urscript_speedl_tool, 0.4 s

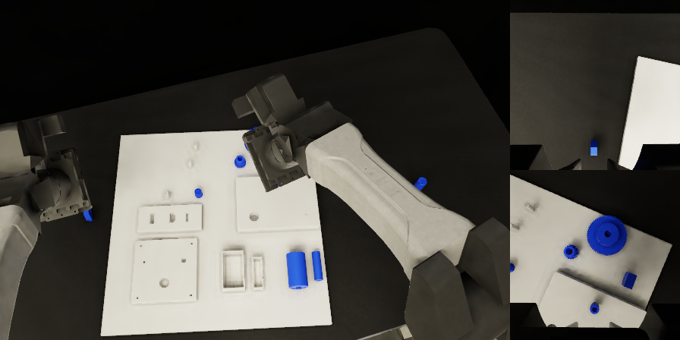R 42 705 323, -18 92 35, 90 1 44, 36. L -309 701 276, -14 85 50, 96 -1 28, 29. Camera 777, 0 90 44, 100 0 0

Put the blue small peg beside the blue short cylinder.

speedl(in_tool([-0.002, 0.001, 0.003, 0.00, 0.00, 0.00]), a=5) # right
rq_move(131) # right
speedl(in_tool([-0.001, 0.002, 0.001, -0.01, 0.01, 0.00]), a=5) # left
rq_move(154) # left
